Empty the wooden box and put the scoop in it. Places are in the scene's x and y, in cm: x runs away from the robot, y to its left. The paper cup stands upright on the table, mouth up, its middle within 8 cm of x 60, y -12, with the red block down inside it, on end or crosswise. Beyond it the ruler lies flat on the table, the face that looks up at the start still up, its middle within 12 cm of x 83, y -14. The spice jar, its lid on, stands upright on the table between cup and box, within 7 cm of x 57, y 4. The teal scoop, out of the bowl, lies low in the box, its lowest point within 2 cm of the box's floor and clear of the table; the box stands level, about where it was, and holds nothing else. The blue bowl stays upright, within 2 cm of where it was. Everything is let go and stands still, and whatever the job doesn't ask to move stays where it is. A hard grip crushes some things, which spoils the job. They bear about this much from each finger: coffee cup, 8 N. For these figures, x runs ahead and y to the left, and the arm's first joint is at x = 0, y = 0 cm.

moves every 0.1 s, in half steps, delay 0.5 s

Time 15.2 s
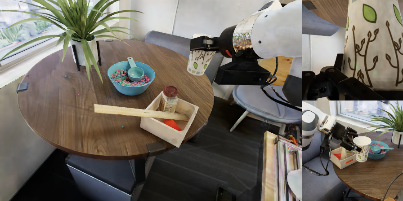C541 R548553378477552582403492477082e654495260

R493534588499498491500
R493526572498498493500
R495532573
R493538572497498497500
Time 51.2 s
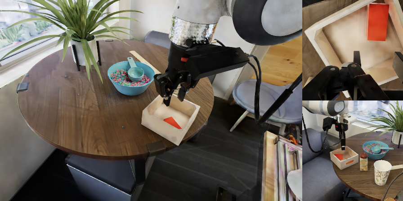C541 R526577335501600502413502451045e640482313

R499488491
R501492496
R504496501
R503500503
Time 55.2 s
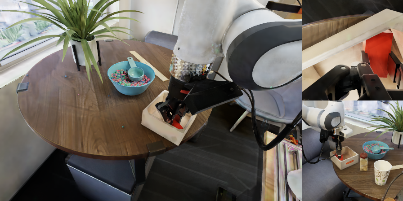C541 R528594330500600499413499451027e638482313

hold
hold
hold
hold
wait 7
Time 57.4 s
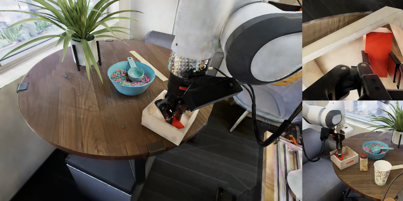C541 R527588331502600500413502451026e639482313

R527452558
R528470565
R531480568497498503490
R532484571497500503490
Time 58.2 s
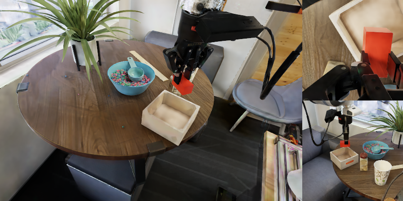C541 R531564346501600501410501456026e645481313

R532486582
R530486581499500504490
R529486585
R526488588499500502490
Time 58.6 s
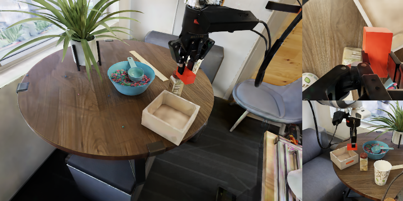C541 R535564360501600500409501459026e645481315

R524488587
R524488587499500502490
R526488588
R525488583499498502490
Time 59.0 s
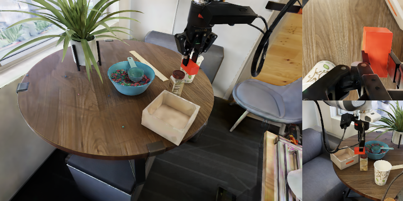C541 R541564373501600500407501462026e645481317

R517486560
R513486548499496502490
R510484540499496504490
R509484536
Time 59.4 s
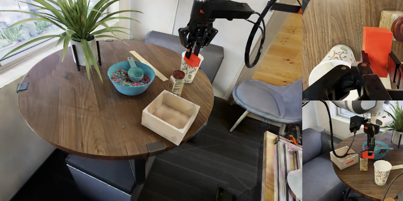C541 R545564387501600500406501465026e644481320

R510484534
R510484530497496503490
R506486522
R505486519
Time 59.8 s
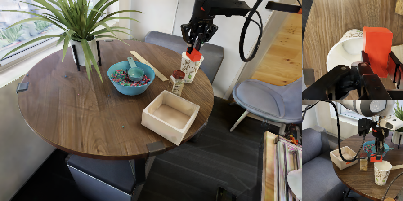C541 R548565396501600501406501467026e642482323

R502486516499496504490
R502484516499496504490
R503484514499496504490
R502484512497494503490
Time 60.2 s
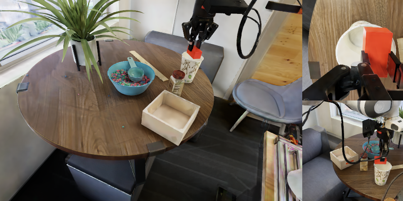C541 R550565401502600501405502468026e641483324

R502484505497494503490
R501484503496494505490
R500484500498494506490
R501484498498494506490
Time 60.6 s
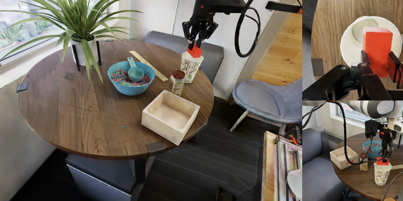C541 R550565404502600501405502469026e640483325

R501484498498494506490
R499486497498494506490
R500488494497496503490
R501492492
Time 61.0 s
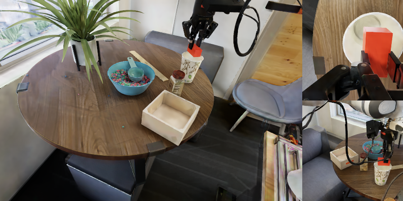C541 R550565405502600501405502469026e640483326

R501494492
R500498494
R500500496
hold
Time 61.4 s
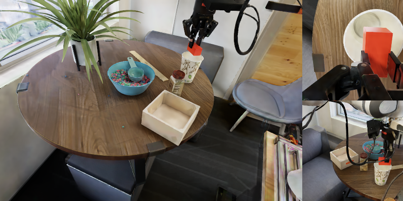C541 R550563405501600500406501467026e640483326

hold
hold
hold
R499526497
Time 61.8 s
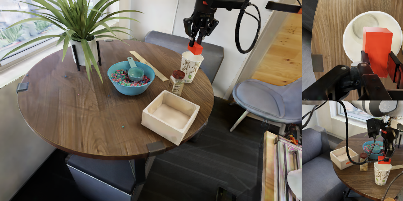C541 R550562405500600500406500466026e640483326

R497548497
R496566499
R492570503
R491564505
R491544507
R491536507505502504490
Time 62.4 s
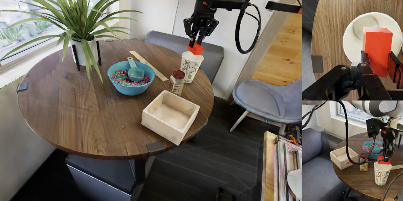C541 R551564404501600499406501466026e640483326

R491530507504502506490
R491528507504502506490
R491528507
R491528507
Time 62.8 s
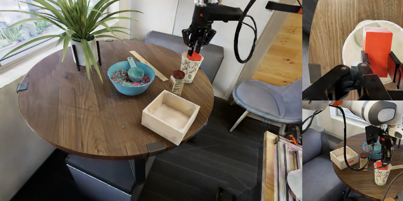C541 R551573403502600498406501466026e639484326

R491528507
R491530507
R491524507
R491518507
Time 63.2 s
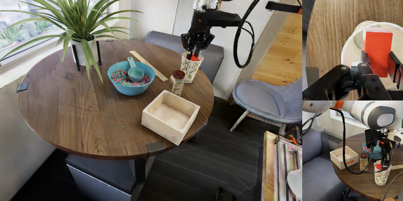C541 R551576403501600499406501466026e639484327

R491512507
R490510509
R491508505502500501514
R494506504502500501508
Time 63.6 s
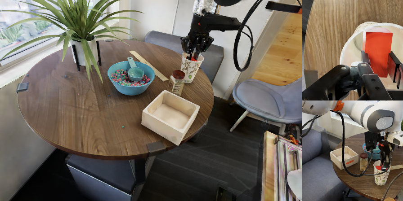C541 R551579403501600499406500466026e639484327

R497504503500500500508
hold
hold
hold
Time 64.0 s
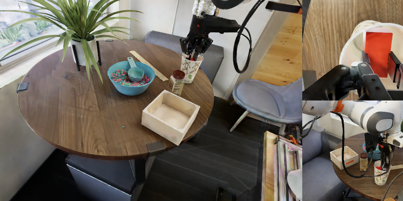C541 R551580404500600500406500466026e638484327

hold
hold
hold
hold
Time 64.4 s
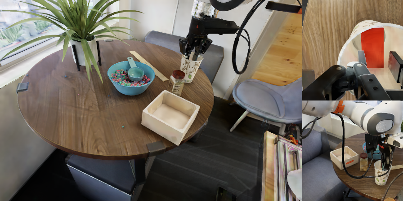C541 R550580404500600500406500466034e638484327

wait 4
R499452502
R500408500
R489384496
R479376487503500499500
R455414478506500500500
R432454471508500501500
R424488468509500499500
R419508472512500498500
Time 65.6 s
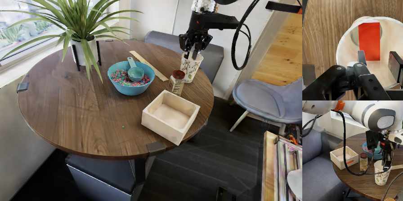C541 R549572405499600500406499466034e638484327

R412514483514502497500
R407514489515502500500
R432510497513502499500
R430508498515502500500
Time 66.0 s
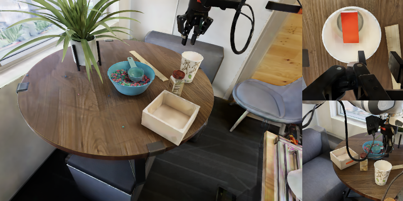C541 R540561401496600502407497465034e637484326

R426506497514502501500
R413506491516502502500
R432504493514502501500
R428508493514502501500
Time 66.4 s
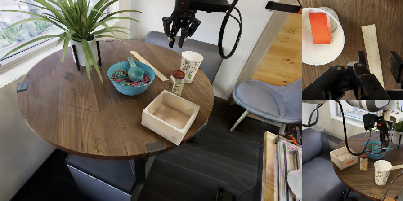C541 R528563397495600506407498464034e632486327

R423508493514502501500
R419508494516500502500
R431506494514500501500
R439512495513502501500
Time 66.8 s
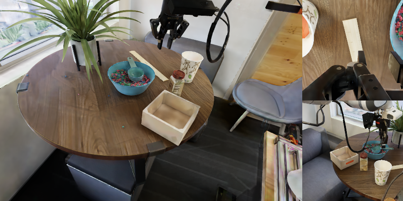C541 R517564394494599511407498463034e626489328

R449514497511502500500
R455516499508502501500
R461514500508502501500
R468512500508502501500
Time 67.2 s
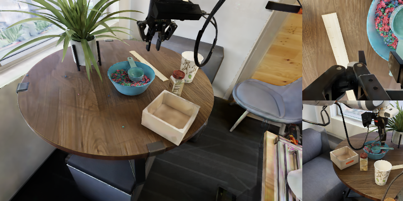C541 R507566392492599515407499462034e620492328

R472508500508502501500
R475506499509502499500
R477504499509502499500
R477506499506502500500
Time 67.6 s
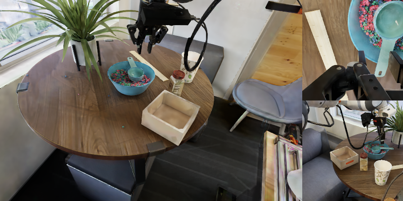C541 R501568390492598517408499462034e616495329

R479506498506502500500
R485502500506502500500
R488500502506502500500
R490498503506502500500
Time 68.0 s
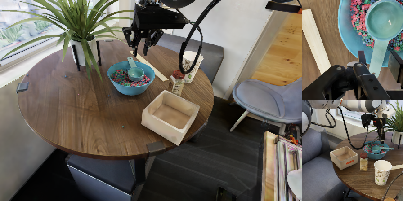C541 R498570390491598518408499462034e613497329

R492496503506502500500
R495496502506504500500
R495498502504502500500
hold
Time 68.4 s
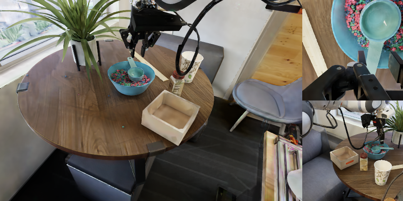C541 R496571389491598518408499462034e612498329

hold
hold
hold
hold
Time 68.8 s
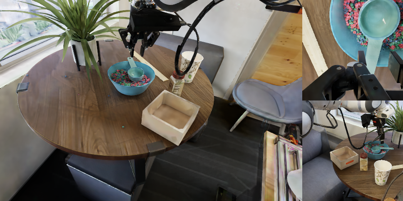C541 R495571389491598520407499463034e612498329

hold
R496524505500504500500
R491542507500508500500
R487556510500510500500
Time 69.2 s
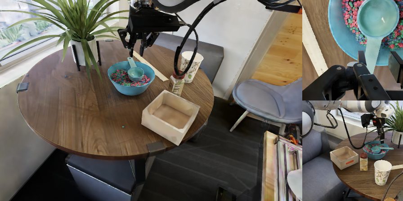C541 R495571390491598520407500463034e611499329

R489552511500508500500
R491544512
R496532511
R499524513
R501520513
R502518512
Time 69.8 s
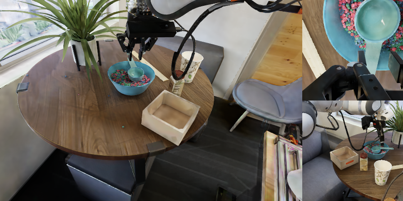C541 R494577390492598520406500466034e609501330

R502518512
R505518510
R505518510
R505512509
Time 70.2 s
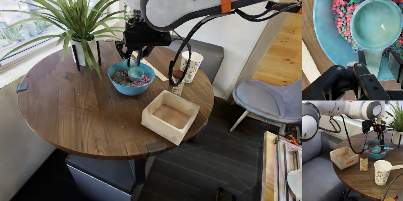C541 R492582391493598520406500467034e607503331

R506508507
R506504507
R509502506
R507500505503500499466
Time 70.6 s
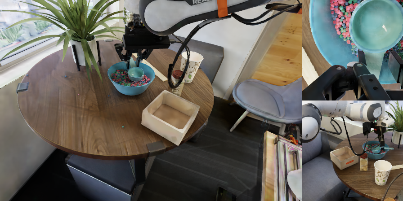C541 R492585392492598520406500467034e607504331

R506502500501500498466
R505502498500500500469
R503502497500500500477
R506502496500500500477
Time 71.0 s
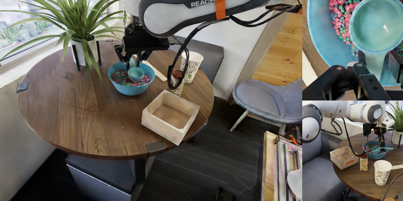C541 R492586392492598521405499467034e606504332

R506500496500500500477
R506500496
R506500496
R506500496
